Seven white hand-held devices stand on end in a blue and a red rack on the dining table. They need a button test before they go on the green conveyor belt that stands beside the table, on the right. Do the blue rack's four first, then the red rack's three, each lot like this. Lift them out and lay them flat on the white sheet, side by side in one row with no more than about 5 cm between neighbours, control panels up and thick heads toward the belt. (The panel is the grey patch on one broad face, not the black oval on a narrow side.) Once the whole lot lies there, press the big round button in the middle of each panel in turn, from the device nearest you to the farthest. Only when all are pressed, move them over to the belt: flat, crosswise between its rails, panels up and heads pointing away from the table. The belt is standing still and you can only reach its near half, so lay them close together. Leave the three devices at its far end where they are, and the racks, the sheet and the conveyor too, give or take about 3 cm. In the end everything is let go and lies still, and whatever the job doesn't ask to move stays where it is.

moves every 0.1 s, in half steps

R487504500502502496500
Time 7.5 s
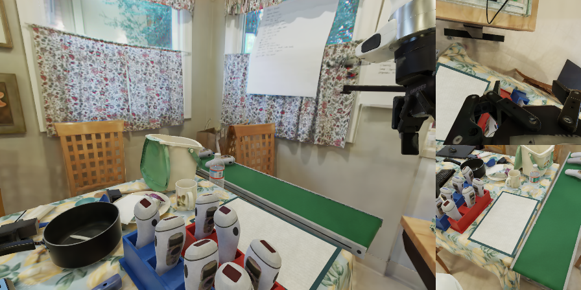C516 R577528322502596472468474409084e687429314

R472508501505504494500
R431518502513512489500
R393528503521520482500
R351540506529526479500
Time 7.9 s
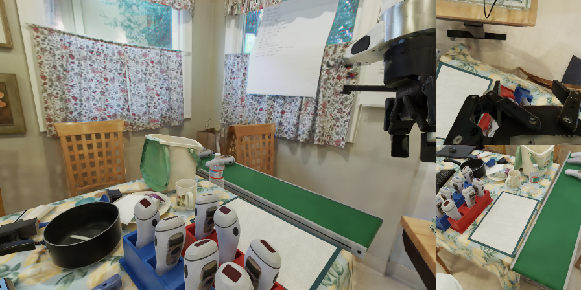C516 R570530321504597477462480410084e678426315

R322550509534532477500
R304558513535536484500
R295562513534538491500
R292562514535538502500
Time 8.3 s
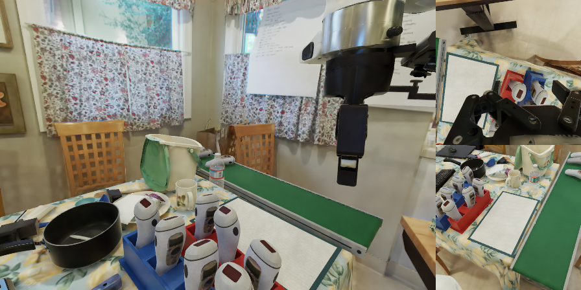C516 R545537322507600495447499415084e651423319

R292560514535540511500
R295568513533540524500
R298574512532540535500
R323596511527538543500
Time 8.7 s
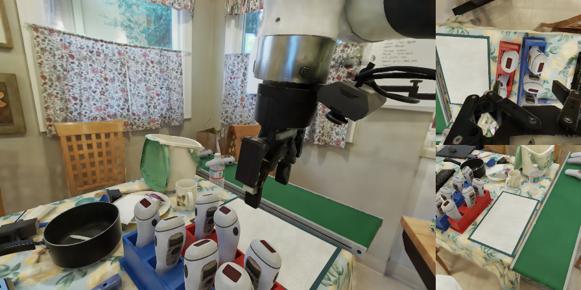C516 R517547324494599513431505428084e627428324

R346616510526536550500
R390624512520530544500
R425622515515524540500
R451590513508516527500
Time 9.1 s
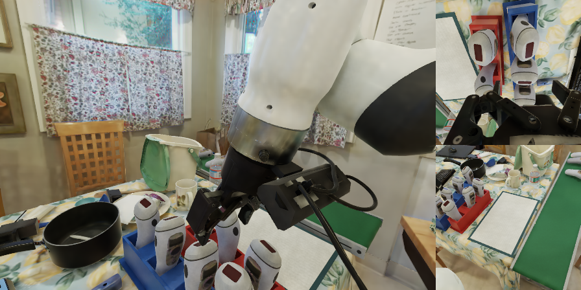C516 R503566326476594525422496438084e612436325

R465560511505510516500
R471524508503506511500
R475500505503504508500
R480492503503502506500
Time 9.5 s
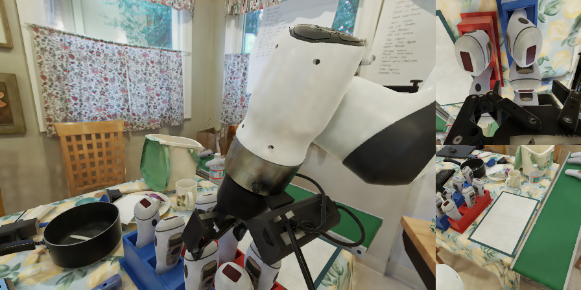C516 R501572327473593526420494441084e607440325

R485490503
R487492502
R489494503
R492494503
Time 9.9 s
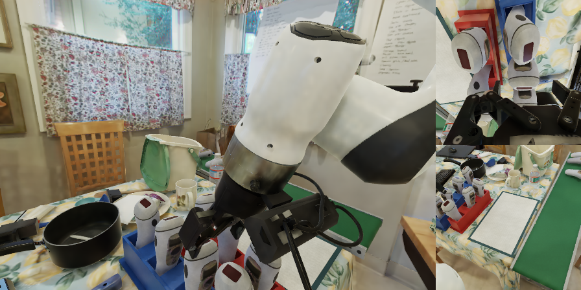C516 R499572327472592527420493441084e607440324

R495498502
hold
hold
hold
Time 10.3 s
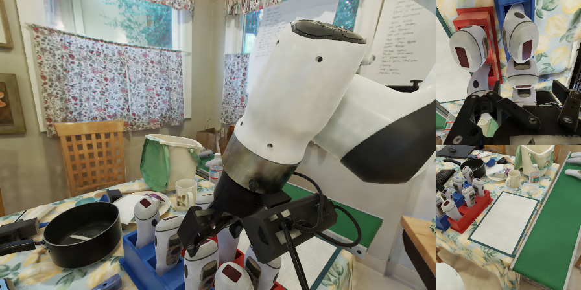C516 R499571327472592528420493441084e606440324

hold
R496514503
R492528507
R485550512
R477570518
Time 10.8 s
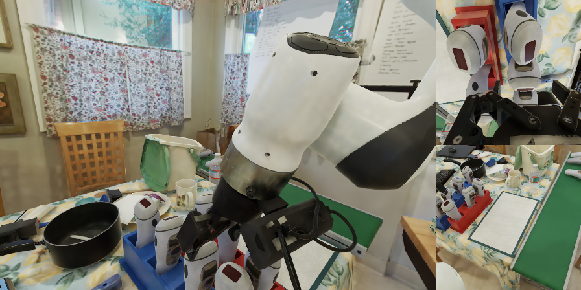C516 R498575329472592528420493441084e604442324

R475576518
R472576519
R475560514
R477544510
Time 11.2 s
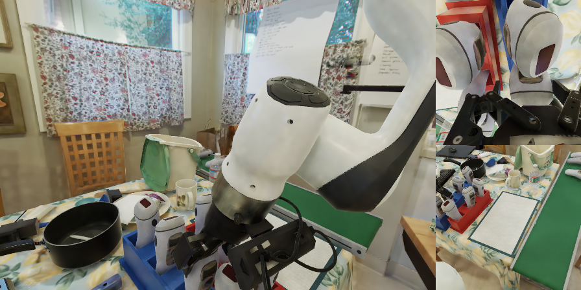C516 R496586332472592528420494441084e597448325

R482524504
R488510501
R492500498
R496496498
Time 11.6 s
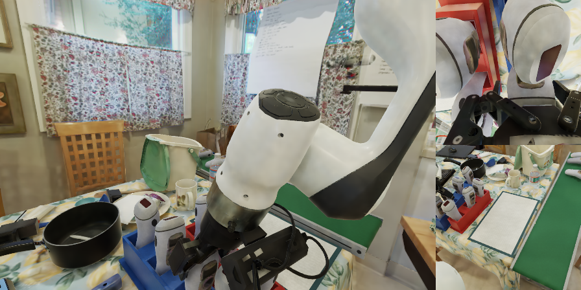C516 R494588332472592528420493441084e595451325

R498496499499502502460
R500498500499502502460
R500498500500500500460
R500498500500500500460
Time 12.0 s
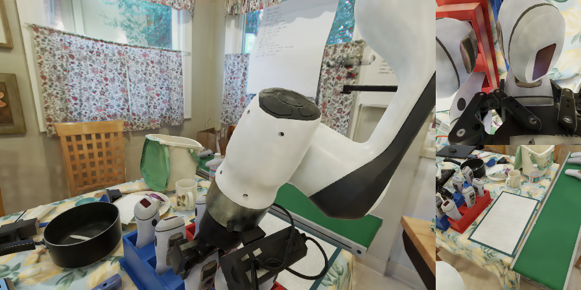C516 R494588332471592527420492441069e595451325

R504500502501500498460
R504500502501500498460
R504500502501500498460
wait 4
R504488502
R504476502
R504442502
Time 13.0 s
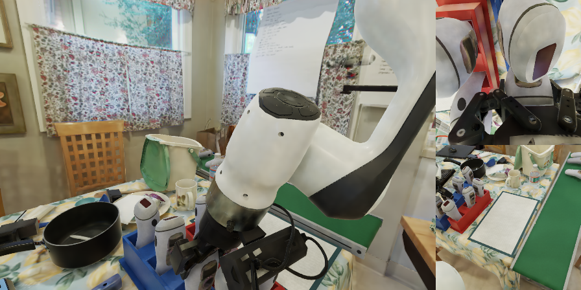C516 R494587332471592528420493441069e596450325

R504408502
R503364499
R505334498
R513318498
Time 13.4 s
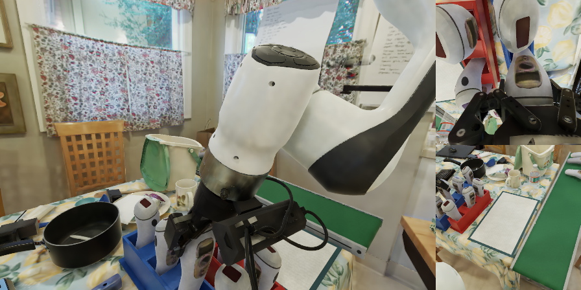C516 R491573332472591529419494442069e602444324

R519312499
R523318499
R527324496496498500490
R541346503485504494490
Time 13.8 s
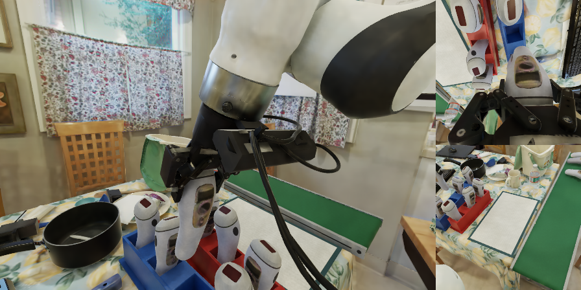C516 R491547332472592529418493443069e614435324

R554364513476510490490
R587404536462522482490
R609434555453532478490
R634466572445542476490
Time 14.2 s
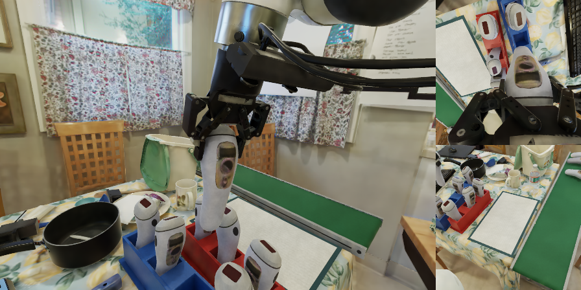C516 R503534338485598515410493456069e625429325

R649486582442546477490
R656498586442550481490
R660500586445552485490
R660510583448554491490
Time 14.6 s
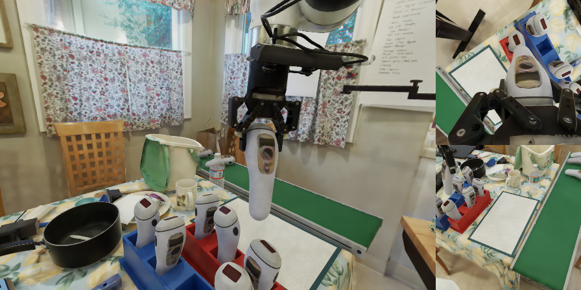C516 R525536353499599489401497484069e633426329

R657520580450554496490
R656550577452556502490
R656576577453556505490
R652606577454558510490
